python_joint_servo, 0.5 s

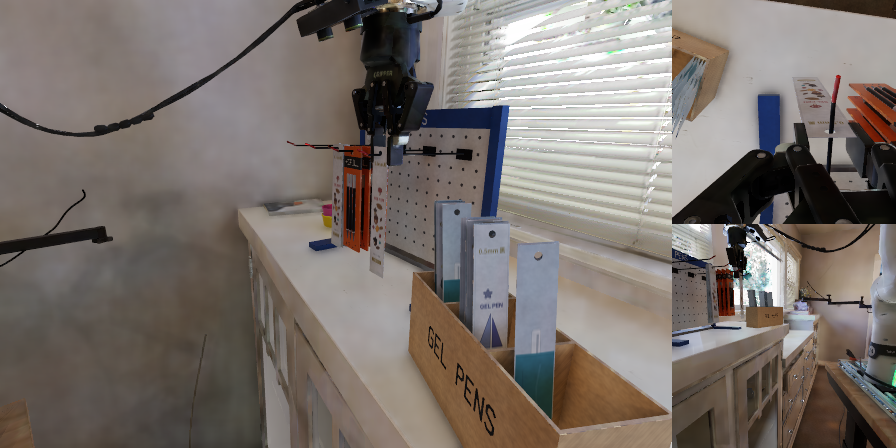R joints -14 1 0 -100 -1 101 -1, 554 -143 228, -1 0 -100, 22 98 0, 33. Camera 163 -463 272, 66 70 -27, 73 -68 0
arm.servo_j([-0.246, 0.019, 0.000, -1.737, -0.014, 1.763, -0.012])
arm.gripper.move(0.033)

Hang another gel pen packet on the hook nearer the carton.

arm.servo_j([-0.244, 0.093, 0.001, -1.653, -0.015, 1.760, -0.008])
arm.gripper.move(0.019)
